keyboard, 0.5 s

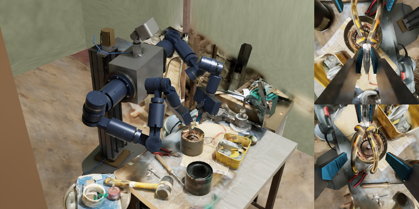R 147 1122 1453, 35 92 19, 49 0 -87, 78. L 220 1125 1495, -26 96 -13, -47 -1 88, 16. Base. Head 5 58. Camera 1295, 0 56 83, 100 0 0

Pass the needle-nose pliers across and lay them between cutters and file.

R> d2 f5 w1 x2 L> x16
